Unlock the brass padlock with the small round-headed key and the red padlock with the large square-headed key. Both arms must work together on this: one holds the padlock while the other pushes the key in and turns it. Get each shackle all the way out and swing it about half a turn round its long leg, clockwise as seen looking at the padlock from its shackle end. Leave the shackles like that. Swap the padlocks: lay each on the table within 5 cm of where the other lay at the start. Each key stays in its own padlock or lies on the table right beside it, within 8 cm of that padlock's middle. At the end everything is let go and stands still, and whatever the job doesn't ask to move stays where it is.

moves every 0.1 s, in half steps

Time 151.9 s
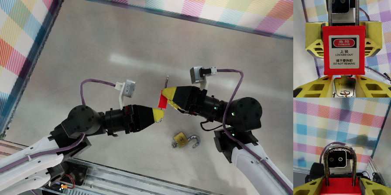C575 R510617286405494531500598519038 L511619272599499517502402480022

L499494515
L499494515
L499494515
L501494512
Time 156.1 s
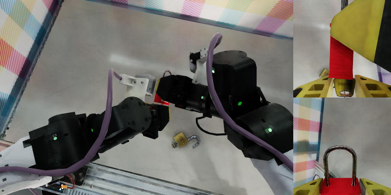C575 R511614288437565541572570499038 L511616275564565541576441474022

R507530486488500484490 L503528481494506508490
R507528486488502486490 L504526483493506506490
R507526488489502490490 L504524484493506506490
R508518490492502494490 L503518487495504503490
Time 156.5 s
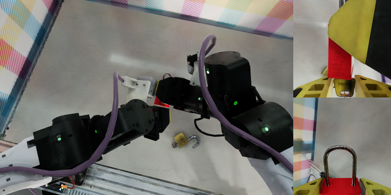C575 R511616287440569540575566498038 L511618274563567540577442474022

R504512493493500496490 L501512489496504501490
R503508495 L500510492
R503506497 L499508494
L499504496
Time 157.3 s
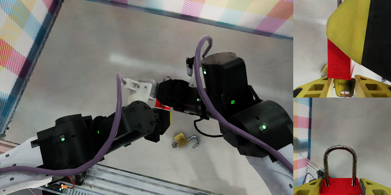C575 R512619286442573537577564495038 L512620272563568537577442474022

R500494502
R500494502 L498498500500500500515
R499494502 L498496500500500500515
R498494500 L498496500500500500513
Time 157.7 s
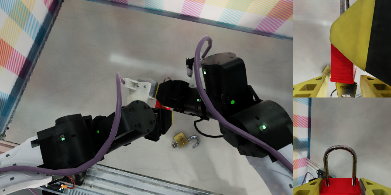C575 R512619285442573536577564495038 L511620273562568539578443475035

R497492505 L501496496
R498490507505500503490 L502496493
R500490506505502503490 L502496493
R498492507 L502496493
R497492505 L500496494
R499492502504498501490 L487480481497502495500
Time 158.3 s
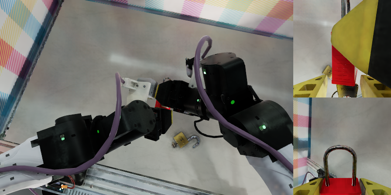C575 R512619285442573536577564495038 L511620273562568539578443475036

R500494498 L471466468496500491500
R500496490502492500490 L457446467486502487500
R500498482501486498490 L450440473475506483500
R501502471499480496490 L466454494464514486500
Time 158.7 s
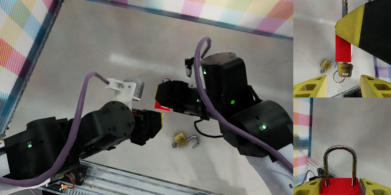C575 R511619285441572535577564497038 L505614270566566536575438477036

R501504463496476493490 L481462513455520486500
R503506456494474491490 L496478516451528485500
R505506453494472491490 L508494508449536486500
R505514453492474492490 L516508506449544484500
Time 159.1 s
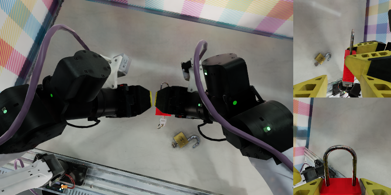C575 R511618280438574528578563507038 L500609279572567518569428492036

R505518455489476490490 L516506508452546481500
R506516466490482492490 L522502515457550478500
R503512472492486494490 L526500520462554479500
R503514481493490496490 L539506509470548481500
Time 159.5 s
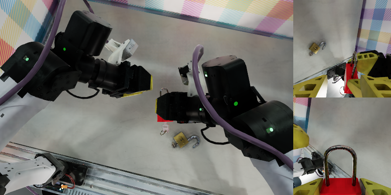C575 R511618277438575523578561512038 L501611286577564495564423497036

R502514485491494496490 L544512493477540483500
R503514487491496496490 L535510477482530486500
R503514487491496496490 L535502477489522488500
R502514491493498498490 L535502477493516489500
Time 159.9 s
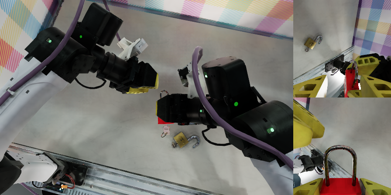C575 R511618276438576521579561512038 L505615288578560481560420496036

R501512496493498498490 L538504478494512491500
R500510500 L532506486494510493500
R500508500 L531510490494508493500
R500506502 L529516493493506496500
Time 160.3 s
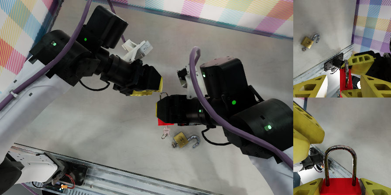C575 R511620275439577518579560512038 L507614286578558479559419494036

L533518490493506496500
L533522490493506496500
L531522492493504496500
L526518496493504498500
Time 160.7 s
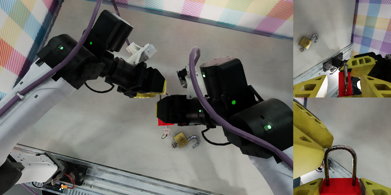C575 R511620275439577518579560512038 L510616284578558478558419494036

L522514497493504498500
L518512498495504497500
L518512498495504497500
L518512498495504497500
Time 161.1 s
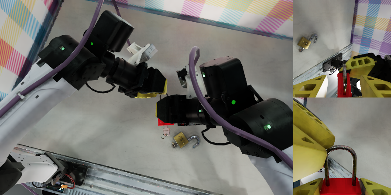C575 R511620275439577518579560512038 L510616285579557478558419494036

L517512496495504497500
L514514497494504500500
L510510498494504500500
L506504499
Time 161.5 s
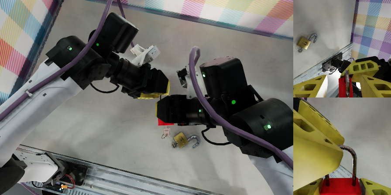C575 R511620275439577518579560511038 L512618285578557476558419495036

L501496498
L501492496
L500494498
L500494498
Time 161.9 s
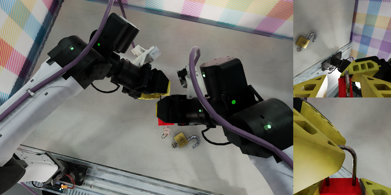C575 R511620275439577518579560511038 L512618284579556475557418496036

L500494500
L500496500
L500496500
L500496500
L500496500
L500496500
L498496500
L500496500
L500496500
L500496500
L498496500
L498496500
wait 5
L500498500500500500495
L500496500500500500495
L500496500500500500495
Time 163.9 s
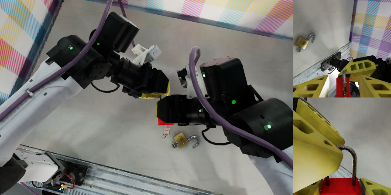C575 R512620275439577518579560511038 L512617284579556475557418495031

L500500498500500500495
L500504498498500500495
L500504498498500500495
L500504498499500502495
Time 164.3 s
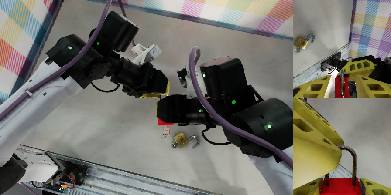C575 R511620275439577518579560511038 L512616284579556475557418495025

L500504498499500502495
L500504498498500500495
L500504498498500500495
L500504498498500500495
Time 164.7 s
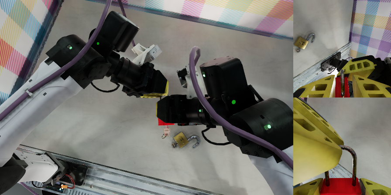C575 R511620275439577518579560511038 L512616284579556475557418495018

L500504498498500500495
L500504498498500500495
L500504498498500500495
L500504498498500500495
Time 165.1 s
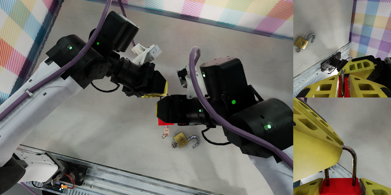C575 R511620275439577518579560511038 L512616284579556475557418495008

L500504498498500500495
L499502502498500500495
L500500506
L500500508
L499498513
L500498516500500500508
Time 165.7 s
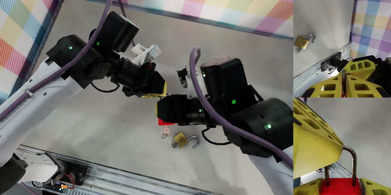C575 R512620275439577518579560511038 L512617284579556475557418495003

L500498518
L501496520
L500496525
L501494529
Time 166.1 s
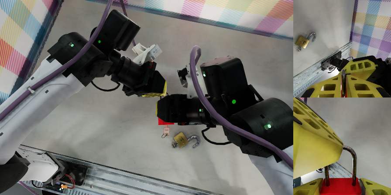C575 R512620275439577518579560511038 L512617285578557474558419496003

L499494531
L501496529
L500496527
R499500496 L500496525
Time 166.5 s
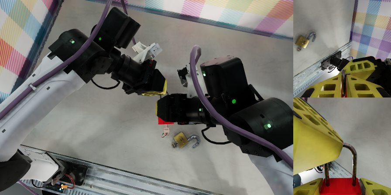C575 R512620276439577519579560511038 L512617286578557473558419496004

L499496523
L501496522
L501496522
L501496520
L501498514
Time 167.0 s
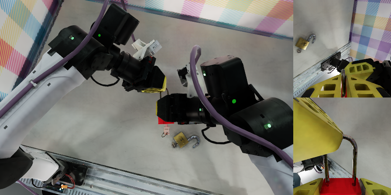C575 R512620276439577519579560512038 L512616288579556474557418496004

R501500498 L502498508
R503502495 L502500508
R501502496 L501500506
R501502496 L501502506
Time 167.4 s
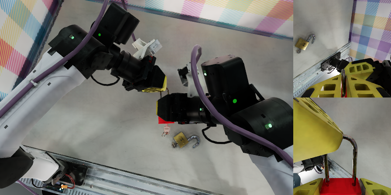C575 R512619276439577519579560512038 L512616288579556473557418495004

R501502496 L501502506
R501502496 L501502506
R501502496 L501502504
R501502496 L501502506
R501502496 L501502504
R501502496 L500502506
R501502496 L501502504
R501502496 L501500504
R501502496 L501502504
R501502496 L501500504
L501500504
L501500504
L501500504
R500500498501500504490 L499502504502500493500
R500500498500500506490 L499502504502502485500
R501500498500498516490 L499504504503504472500
R498498492498494527490 L495500503505504462500
R496488491500490543490 L492492502505504455500
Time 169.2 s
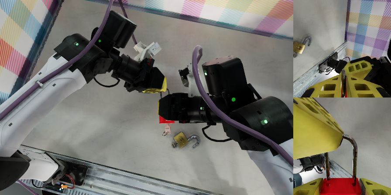C575 R512623277436575517577564509038 L513620288584546471547412495004

R495472489503490555490 L495478503508504449500
R495464489505488561490 L495468503510504450500
R495462487505488563490 L493464504509504452500
R493462487504488565490 L491464504508504457500
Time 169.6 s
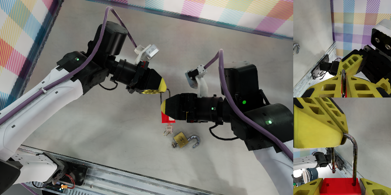C575 R513623277419557516559580511038 L513622289591528470527404493004

R492462485502486565490 L490464502506504459500
R492460485502486567490 L488462501507504455500
R492458485502484567490 L488460501509504452500
R494458485505484561490 L488456501510504448500
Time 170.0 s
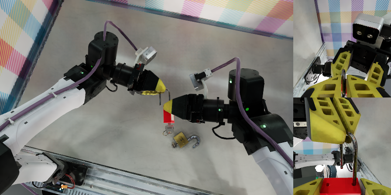C575 R514623277408536514537592510038 L513623289594513468511401493004

R497456486505486554490 L490450502511506444500
R497462486506488542490 L492456502512506450500
R496470483504488532490 L491462496509504454500
R495472481503486522490 L488464493507500463500
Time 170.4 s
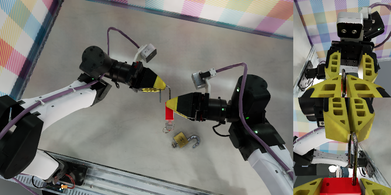C575 R514621279402516515518598512038 L513622291594495465491401491004

R494474477502486516490 L489464488506498474500
R494478475503486512490 L491468488502498483500
R496488476502488508490 L494476491500496490500
R497496480500492506490 L497486495499496494500
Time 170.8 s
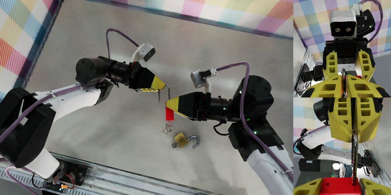C575 R513617278401511512512598514038 L512619290592487464482403487004

R498502484497494505490 L497490497497496497500
R501502485497494503490 L500492500495496497500
R501500489 L500490502495496497500
R500500492 L501488504497496497500
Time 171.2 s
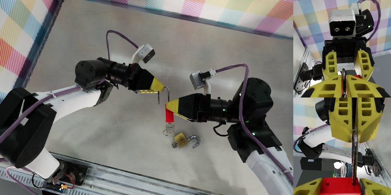C575 R513617277401509510511598514038 L512619289592487463481403488004

R500500492 L501490506499494496500
R500500494 L501490506499494496500
R500502494 L501492506
R501502496 L502492508
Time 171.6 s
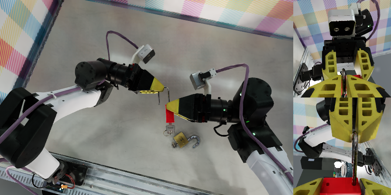C575 R513617276401509510510598514038 L512618289592486464481403488004

R499502496 L502492508
R499502496 L500492508
R499502496 L500492508
R499502496 L500492508498496499518
R499502496 L500492508498496499518
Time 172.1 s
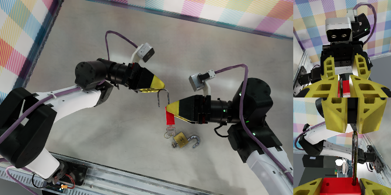C575 R513618274400508505509599511038 L512617291593483468479403489016

R499500504 L500498498500502502510
R503494520510510498490 L500506484503510505500
R501492522512512497490 L499508480504512507500
R501492522512512497490 L499510480504512507500
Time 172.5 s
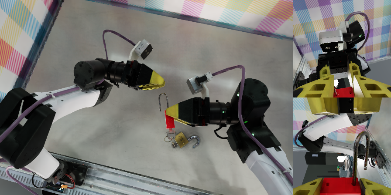C575 R513618273400508503508599509038 L512616292594482471478403489020

R501492522512512497490 L481516488505506513500
R503490520512510497490 L463520501506498517500
R501490514510506500490 L444528514506488525500
R500488510510504500490 L432542525504482532500
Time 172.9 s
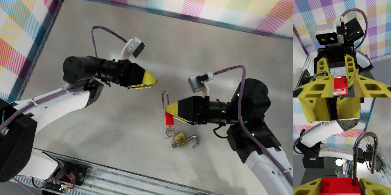C575 R513619275401509507510599510038 L505613292596488473483403480020

R500488506508502500490 L437562522498482542500
R501490504 L446582515492484549500
R500490502 L454600507485484557500
R500492500 L451602504485484564500
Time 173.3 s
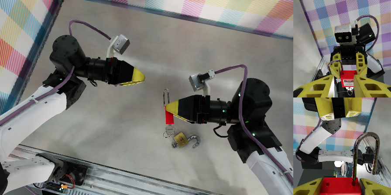C575 R513618276401509509511599513038 L499618296598504483500403478020

L443590502488480567500
L435586494491478570500
L429588487491478572500
L427590481489480573500
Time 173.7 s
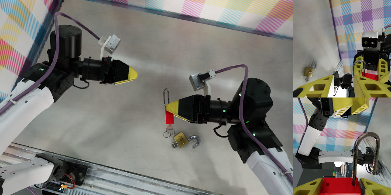C575 R513617276401509509510599514038 L492625299595530497528406479020

R500512506500498492490 L433588478486482569500
R499526513500498482490 L439580478486484561500
R498550523498498467490 L442570483487484557500
R499588531491500455490 L443558487491484554500
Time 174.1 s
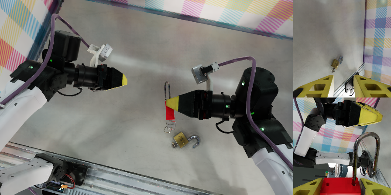C575 R513613279402515510517595525038 L483635298582557506557419487020

R499624529483500447490 L445548493493484553500
R499636521479500441490 L447546493495484553500
R502634516481500439490 L447546493495484553500
R502624516483498438490 L450546490492484551500
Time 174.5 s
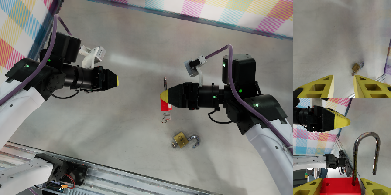C575 R512624286408537512539589525038 L476641300566574513575434493020

R504620516485498438490 L450546488492484551500
R506618517485498438490 L450544490492482551500
R510620514485500438490 L448546490490480552500
R512618516485500438490 L447546493490478552500
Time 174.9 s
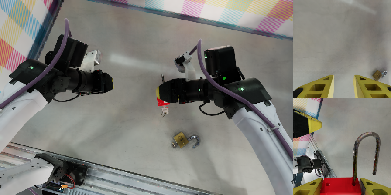C575 R511636292424563513564572528038 L469647300542589520590457500020

R513618517485502438490 L445548495490476552500
R513616519484502436490 L445552495489476554500
R515616517486502435490 L445556493487476555500
R518616516486502435490 L445556493487476555500
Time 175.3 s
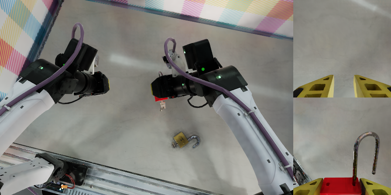C575 R510647298443581516581551530038 L462652301519595523597479510020

R522616513486502435490 L449550492487478548500
R524616515486504434490 L454542491490480544500
R526616514486504434490 L467530490489486532500
R528616512485504432490 L478522487489490521500
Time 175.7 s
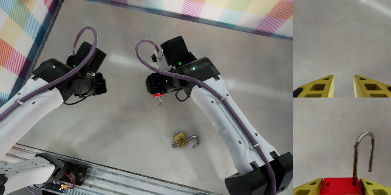C575 R509656304463591518590530530038 L458656302502597525598493517020

R524618506486504435490 L484520485487494516500
R520620499487504437490 L490518484486496512500
R513616484484504450490 L492518483486498510500
R505608478483506463490 L494518483486500510500
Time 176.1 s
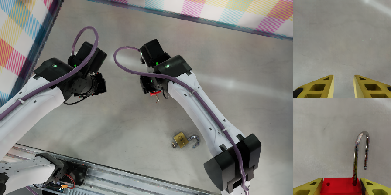C575 R506668309486597520594507533038 L456657302498597524598497520020

R502596468484508475490 L494516485487500507500
R500588467485508481490 L495510487491500506500
R499580463486508485490 L496502493
R500582457484508485490
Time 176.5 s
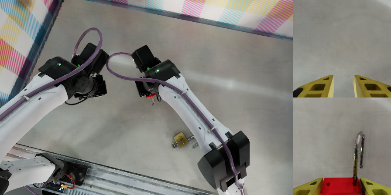C575 R503672308489597520594504533038 L456658300495598520598501520020

R508580457484508483490
R511572460484510485490
R513568462486510485490
R515566461486510485490
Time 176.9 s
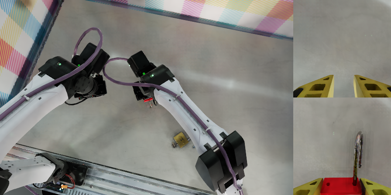C575 R500676305490598518595504532038 L456658300495598519598501520020

R516560463486508485490
R516554463486508487490
R516550463488508486490
R519552458486508487490
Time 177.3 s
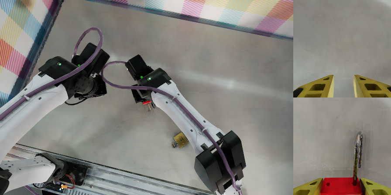C575 R499679303490598518595503532038 L456658300495598519598501520020

R519544462488506486490
R519536469489506488490
R520530474491508488490
R523528476491508488490
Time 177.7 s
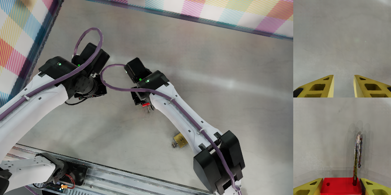C575 R499681302491598517595503532038 L456658300495598519598501520021

R522528474491508488490
R522528474491506488490
R519524477491506490490
R515516484494504493490
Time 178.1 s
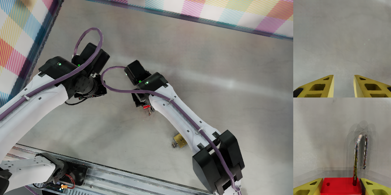C575 R500683300494599515595501530038 L456658300495598519598501520021

R512510489495502495490
R510508489495500495490
R506506492
R505504495
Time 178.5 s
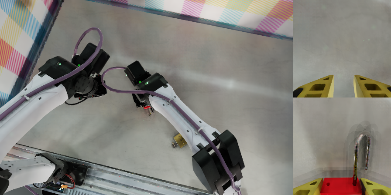C575 R501683300495599515596500529038 L456658300495598519598501520021

R505504495
R503504497
hold
hold
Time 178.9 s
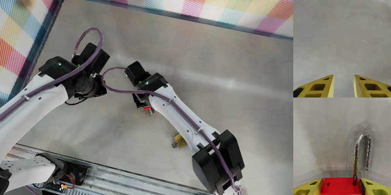C575 R501684299496599514596500529038 L456658300495598519598501520021

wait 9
R495504497
R495508495
R494510493
R493512489
R493512489
R495512489
R500512490
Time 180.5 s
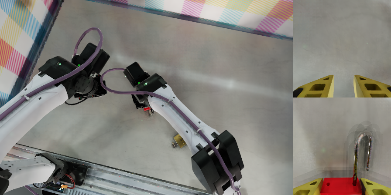C575 R500684298496599513595500530038 L456658300495598519598501520021

R500512492
R500512492
R500510492
R499508494
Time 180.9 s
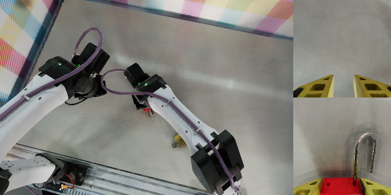C575 R501685297497599513595499530038 L456658300495598519598501520021

R498504499
R498504499
R498504499
R498502499
hold
R500498498500500502538 L500500500500500500540
